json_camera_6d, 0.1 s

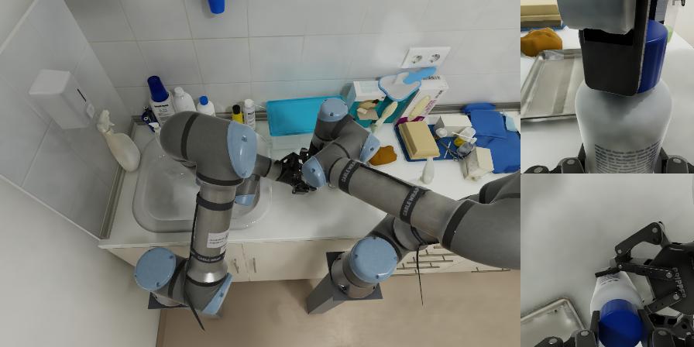R 204 -14 1039, 1 52 85, -93 -32 21, 37. L 211 38 1122, 88 28 39, -4 85 -52, 54. Camera 1015, -1 -52 -85
{"right": {"position": [0.204, -0.014, 1.039], "rotation": [-0.377, 0.791, -0.482, -0.926, -0.316, 0.206], "gripper": 0.037}, "left": {"position": [0.211, 0.038, 1.122], "rotation": [0.481, -0.439, -0.759, -0.044, 0.853, -0.521], "gripper": 0.054}}

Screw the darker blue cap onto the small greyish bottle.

{"right": {"position": [0.204, -0.014, 1.040], "rotation": [-0.569, 0.704, -0.426, -0.823, -0.480, 0.305], "gripper": 0.000}, "left": {"position": [0.211, 0.038, 1.123], "rotation": [0.479, -0.439, -0.760, -0.044, 0.853, -0.520], "gripper": 0.014}}
